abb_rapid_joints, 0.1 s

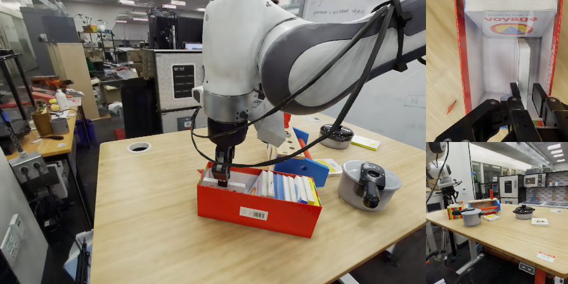R joints 9 35 38 -88 -33 116 10, 564 415 107, 11 -9 -99, -70 70 -14, 22. Camera 249 639 392, 77 -46 -45, -51 -86 2
MoveAbsJ [9.3,34.8,37.6,-88.1,-32.6,115.5,9.6], vmax, fine, tool0;
g_MoveTo 22.1;

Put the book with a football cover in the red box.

MoveAbsJ [7.8,32.7,39.1,-86.1,-30.6,111.1,5.8], vmax, fine, tool0;
g_MoveTo 21.9;
